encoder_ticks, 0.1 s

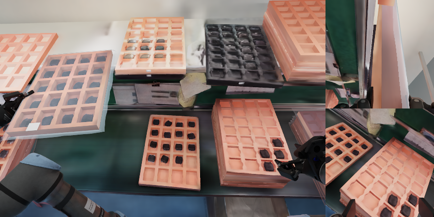R joints -87 -48 -115 -63 98 -34, 347 -381 478, 68 18 -71, 52 -80 30, 88. L joints -25 -130 -35 -210 19 97, 583 629 521, 73 -68 8, 3 14 99, 41. Camera -4 1 1138, 64 7 -76, 5 -100 -5
1058,1507,743,1326,3168,1663,88,1761,574,1654,-343,2260,3147,41

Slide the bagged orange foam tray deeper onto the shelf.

1058,1507,743,1326,3168,1663,87,1757,568,1661,-345,2257,3150,2
